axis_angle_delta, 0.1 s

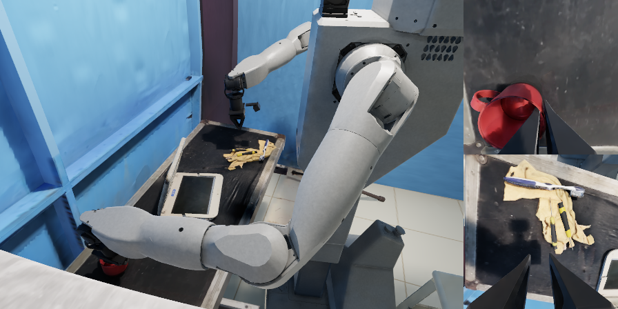R 372 -355 134, -14 -1 -99, -5 100 0, 28. L 631 359 47, -6 -24 -97, -98 21 0, 6. Camera 234 882 824, 11 -82 -56, -99 -14 0

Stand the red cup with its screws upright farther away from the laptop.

right position: 0.0 0.0 0.0; gripper: 2.9
left position: 0.1 -0.4 -0.9; rotation: -0.80 -0.23 -0.55 0.7; gripper: 0.0
